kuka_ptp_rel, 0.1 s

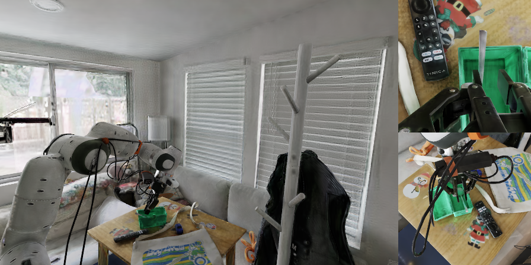R joints -2 14 14 -103 12 95 35, 499 166 78, -40 18 -90, 43 90 -1, 24. Camera -54 -733 618, 71 70 -13, 70 -71 3

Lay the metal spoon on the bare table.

PTP_REL {A1 0.02, A2 -0.04, A3 0.04, A4 -0.53, A5 0.07, A6 0.50, A7 -0.02}
GRIP(24.7)
